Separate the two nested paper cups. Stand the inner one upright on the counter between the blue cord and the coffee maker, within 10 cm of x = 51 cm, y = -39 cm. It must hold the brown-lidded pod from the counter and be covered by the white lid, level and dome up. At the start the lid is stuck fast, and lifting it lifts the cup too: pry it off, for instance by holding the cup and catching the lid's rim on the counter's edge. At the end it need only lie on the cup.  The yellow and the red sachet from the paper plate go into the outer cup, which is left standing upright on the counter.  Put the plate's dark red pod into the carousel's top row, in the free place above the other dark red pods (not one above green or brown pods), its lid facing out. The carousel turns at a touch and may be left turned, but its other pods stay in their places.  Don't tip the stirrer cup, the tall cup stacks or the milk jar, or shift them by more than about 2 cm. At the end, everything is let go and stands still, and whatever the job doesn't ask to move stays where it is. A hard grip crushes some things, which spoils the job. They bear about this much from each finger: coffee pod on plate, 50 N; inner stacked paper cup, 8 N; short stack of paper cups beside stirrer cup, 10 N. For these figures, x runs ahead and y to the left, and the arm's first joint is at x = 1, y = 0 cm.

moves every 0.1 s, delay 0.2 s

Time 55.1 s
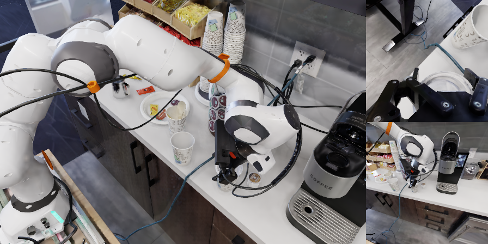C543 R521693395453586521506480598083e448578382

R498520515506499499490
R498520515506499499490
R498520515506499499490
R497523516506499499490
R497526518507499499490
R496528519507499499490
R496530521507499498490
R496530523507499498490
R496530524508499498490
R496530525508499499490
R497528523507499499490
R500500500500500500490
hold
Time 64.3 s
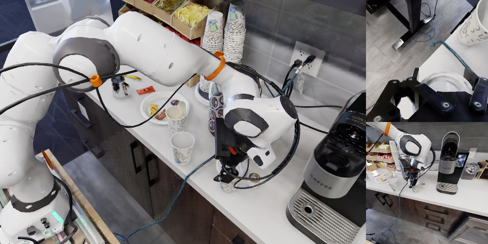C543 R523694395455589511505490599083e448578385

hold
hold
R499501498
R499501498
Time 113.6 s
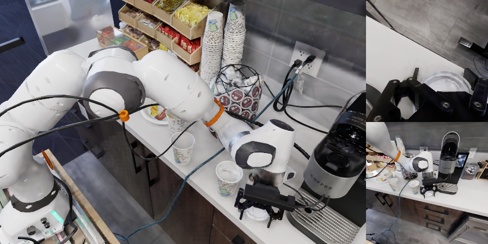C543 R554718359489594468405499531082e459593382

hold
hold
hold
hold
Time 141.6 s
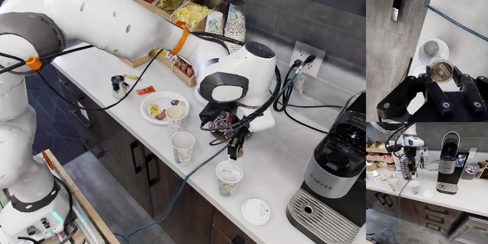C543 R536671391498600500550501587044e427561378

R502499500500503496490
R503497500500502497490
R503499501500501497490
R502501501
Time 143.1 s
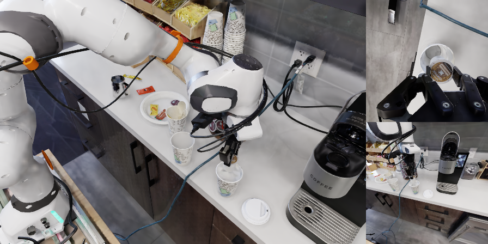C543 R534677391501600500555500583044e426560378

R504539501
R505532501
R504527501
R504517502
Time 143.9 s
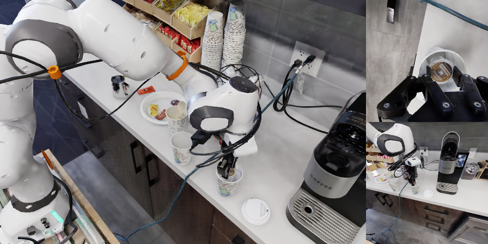C543 R533692391501600499555501583044e433564380

R503504502
R503504502
R504504502
R504503501
R504501501
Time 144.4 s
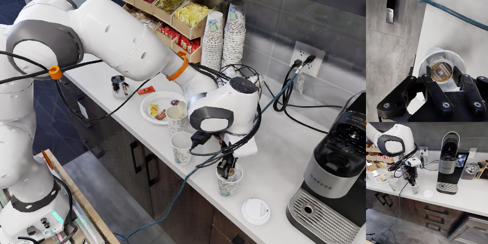C543 R533693391500600499556500583044e433565380

R503500501
R502499501
hold
hold
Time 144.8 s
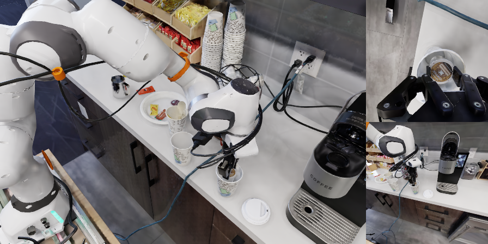C543 R534693391500600499556500583044e434565380

hold
R498500500
R498500500
R498500500
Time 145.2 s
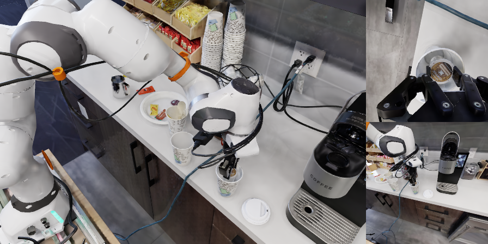C543 R535693391500600500555500583044e434565380

R498500500
R498500500
R498500500
R498500500
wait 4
R499499499500501500514
hold
hold
R500499499500500500492
R499500499500500500487
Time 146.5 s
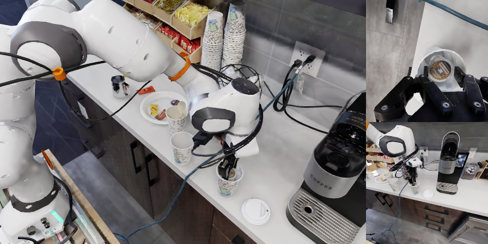C543 R535693391500600500555500583054e434565380

R499501499500500500489
hold
hold
hold
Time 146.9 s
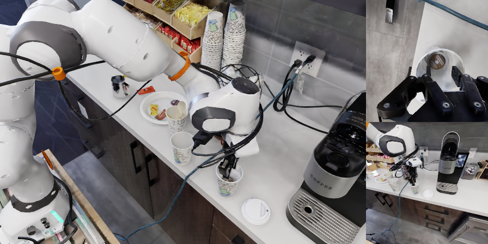C543 R535693391500600500555500583044e434565380

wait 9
R501488500
R502475499
R521481482500494500540
R538489465500488500540
R553502451500484501540
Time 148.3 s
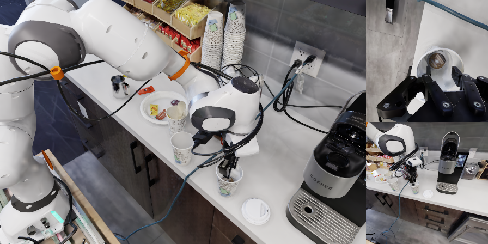C543 R535691391501600500555499584045e434565379

R563514444499482502532
R559527453499484502524
R553535464500486502515
R537544482500490502506
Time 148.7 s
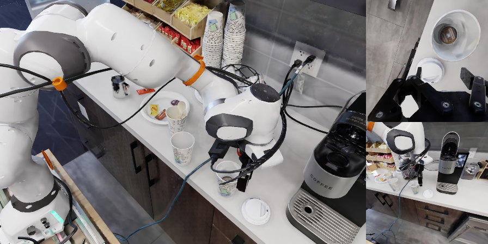C543 R547689377502600500542499591078e440569376

R524548495500494502500
R516535503500497502500
R513520505
R512507504
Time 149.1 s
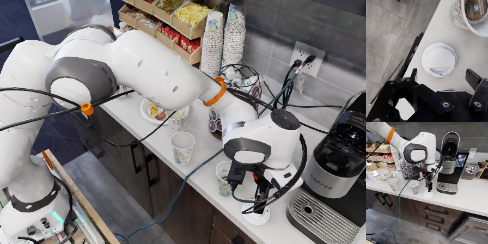C543 R555701369501600500533500594088e450579374

R511499502
R509498501
R506500501
R502503501
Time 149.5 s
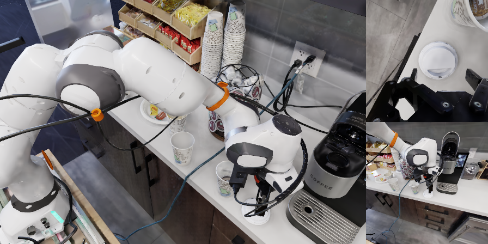C543 R557704370501600500532500595088e453582374

R499503500
R498502500
R498500500
R498499500
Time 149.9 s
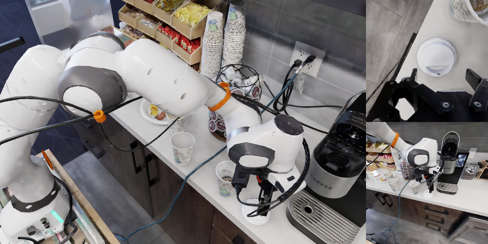C543 R559705370501600500532500595088e453583374

R499498500
hold
hold
R499499499
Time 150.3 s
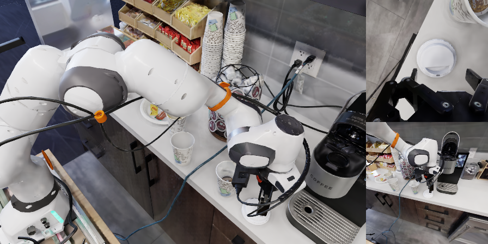C543 R559705370500600500532500595088e454583374

hold
hold
hold
R497509500
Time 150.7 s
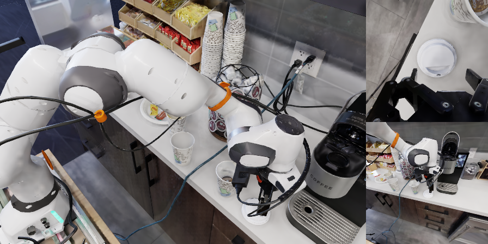C543 R559705370500600500532500595088e454584374

R495519501
R494527501
R494532501
R497530501
R499526500
R500516500
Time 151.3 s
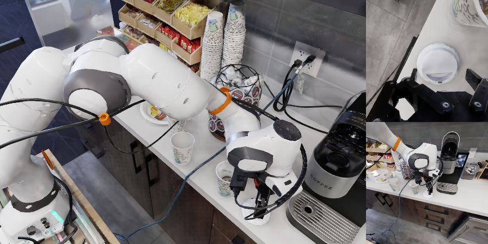C543 R557711370498600500532501595088e455586374

R501509500
R502504500
R502502500
R502502500
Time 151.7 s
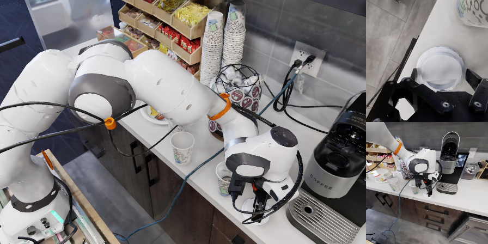C543 R556716370498600500532501595088e457588375

R502502500
R500503500
R499503500
R498502501
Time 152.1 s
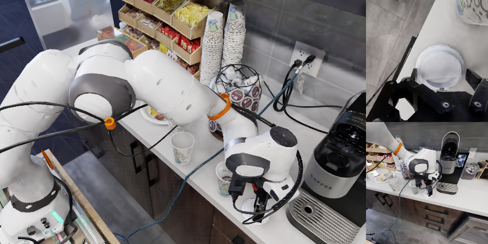C543 R557716370500600500532500595088e457588375

hold
hold
hold
hold
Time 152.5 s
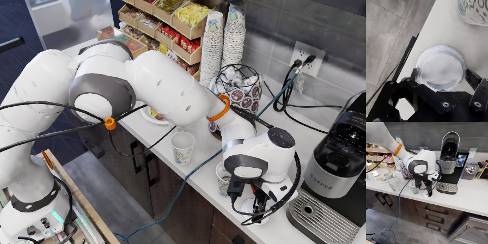C543 R557717370500600500532500595088e457588375

hold
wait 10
R499500500500500500472
R499500500500500500472
R499500500500500500475
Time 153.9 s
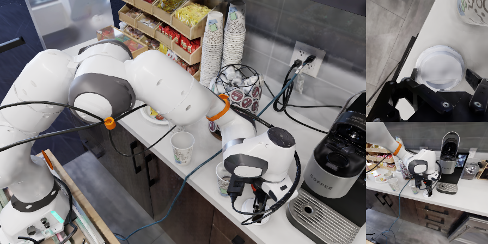C543 R557716370501600500532500595087e457588375

R500500500500500500484
R500500500500500500485
R501500499500500500485
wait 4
R501476499
R501453499
R499432499
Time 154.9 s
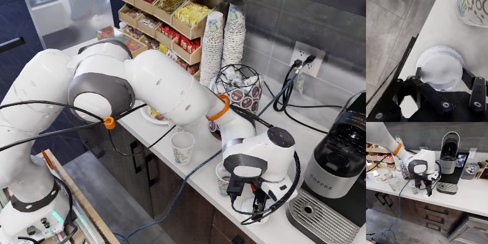C543 R557716370501600500532500595076e456587375

R497420499
R493424502
R489433507
R484456517
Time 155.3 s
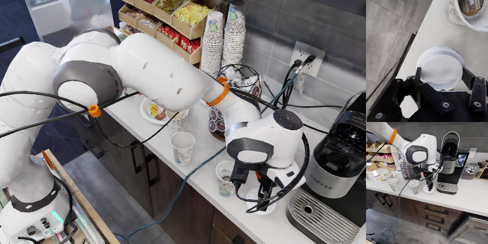C543 R558698371502600501532498595076e451580374

R479476526498500502490
R474493535497501502490
R471502541497502502490
R478503528497502502490
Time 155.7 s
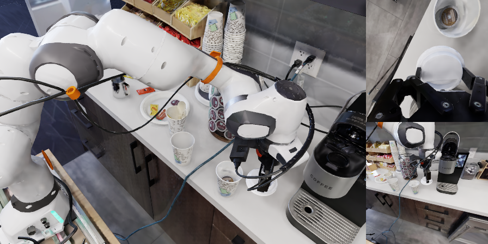C543 R555683377502600503530497595076e444572376

R487502513497502500490
R495500499497502499490
R499500492497502499490
R501500492497502499490
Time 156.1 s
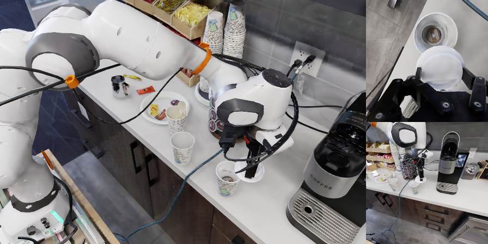C543 R549683388499600503530497595076e440570379

R502500493497502499490
R502500495497501499490
R501500497
hold
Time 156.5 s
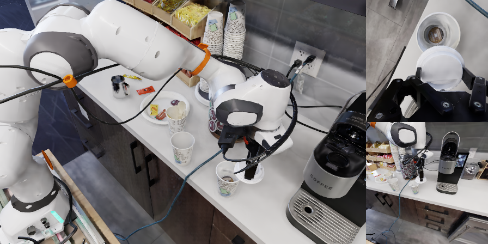C543 R549683386500600501531499595076e440570379

hold
hold
hold
R490501504
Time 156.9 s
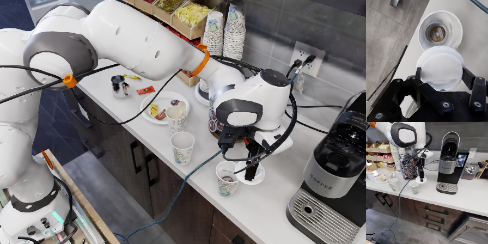C543 R549683386500600500532500595076e440569379

R480502507
R472502509
R467502510
R465501510
R465501509
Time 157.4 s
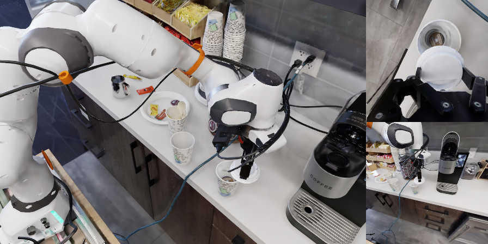C543 R545684388500600500532500595076e437567379

R474503506
R483504503
R492506500
R497507499
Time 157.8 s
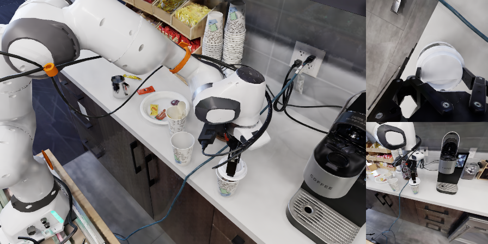C543 R536685391500600500532500595076e432564379

R500505499
R501503500
R503501500
R503500500
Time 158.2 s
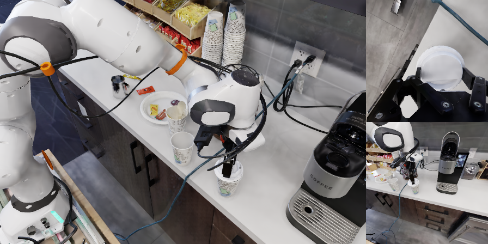C543 R533687391500600500532500595076e431563379

R503500500
R503500500
R503500500
R503500500
R503500500
R503500500
R503500500
R503500500
R502500500
R502501500
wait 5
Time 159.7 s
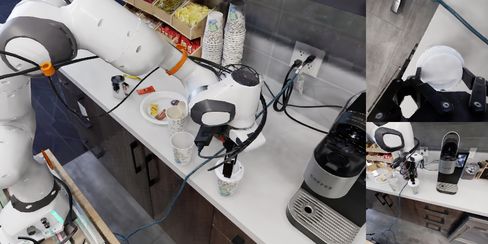C543 R534687391501600500532500595076e431563379

hold
R499502501
R499505501
R499505501
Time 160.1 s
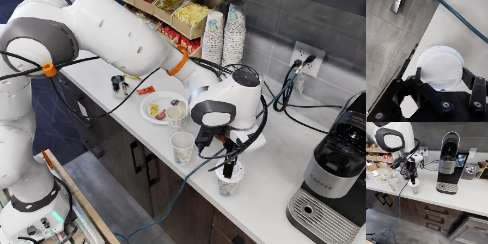C543 R534688391501600500532500595076e431563379

R500504501
R500502501500500500514
R501500501500500499513
R501500501501500499513
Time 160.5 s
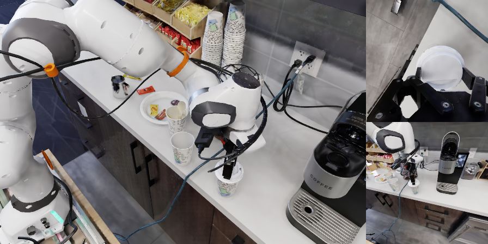C543 R534689391500600499532501595076e432564379

R501500501501500499505
hold
hold
hold
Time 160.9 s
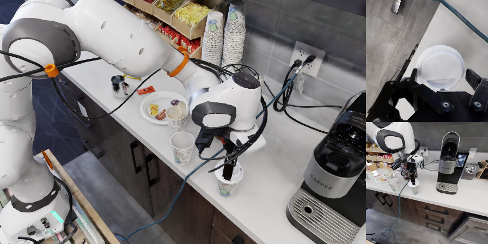C543 R534689391500600499532500595088e432564379

R498501501
R498501501
R498501501
R498501501
R498500501
R498500500
hold
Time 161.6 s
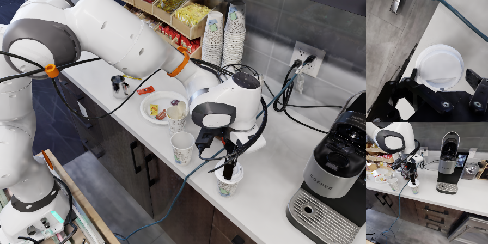C543 R535689391501600500532500595088e432564379

hold
hold
hold
hold
hold
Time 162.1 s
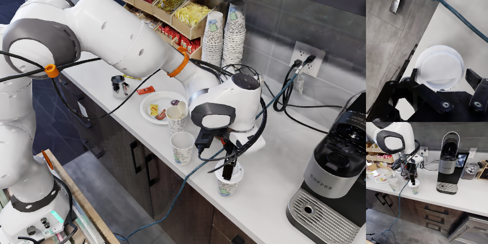C543 R534689391501600500532500595088e432564379

hold
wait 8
R500484500
R500468500
R492457514496492500500
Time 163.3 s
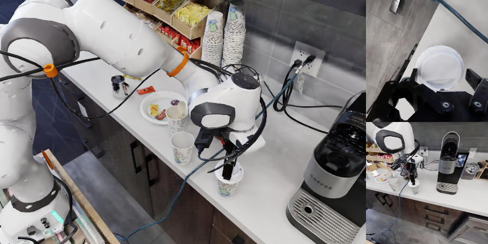C543 R534689391501600500532499595088e431563379

R484453527493483501500
R474456547487470501500
R467461562483461500500
R462466568481455500474
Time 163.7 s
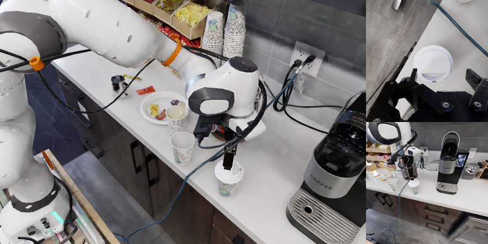C543 R533678395502600498522501598088e426560379

R459468569480453499474
R460471565480452499477
R462472562479453499487
R464479561479453498500
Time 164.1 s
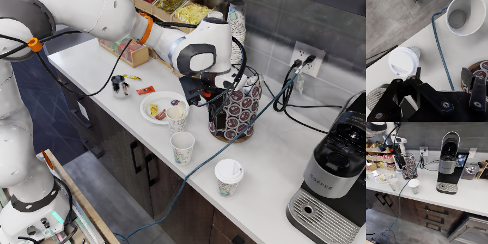C543 R522667419508598484477517596071e417557383

R467484562479453498500
R468493562478454501500
R470499561477456503500
R473507562474459506500
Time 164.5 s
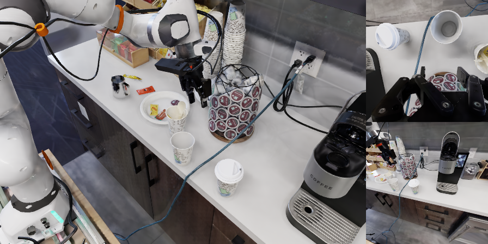C543 R509661441520594473435534568062e411556388

R478514565472461509500
R481523570470463510500
R484530574470464511500
R485538576470465511500
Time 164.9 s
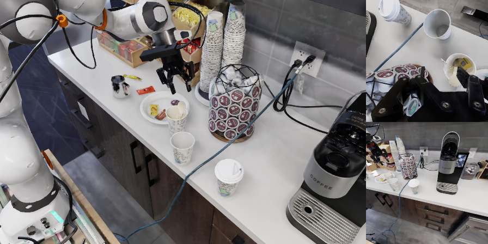C543 R496662459529588462411539523062e412558396

R485542577469465511500
R485545578469466510500
R484546579470466510500
R486546574471467509500
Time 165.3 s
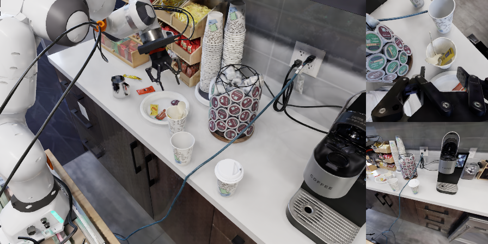C543 R486672479536579450407527475062e419570413

R489546568472469509500
R502546543481480505500
R514547521489491501500
R521532506494498498500
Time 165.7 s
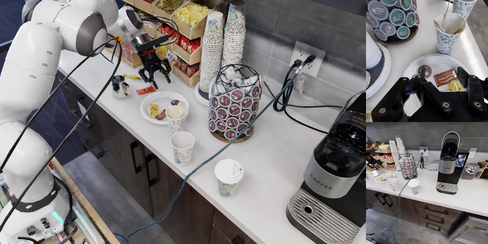C543 R477686499547569445422504438062e420587431

R522516502497501497500
R517504504499501497500
R512498507500500497500
R510498506500500496500
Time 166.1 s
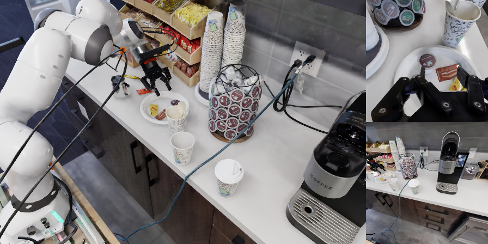C543 R479696501548566443425497434062e421596437

R508500505499500496500
R507501503499500496500
R504502502499501497500
R502502501
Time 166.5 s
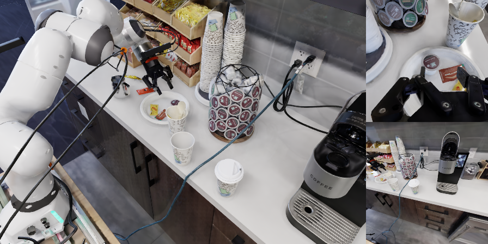C543 R481695502549566443425499434062e422597437

hold
hold
hold
hold
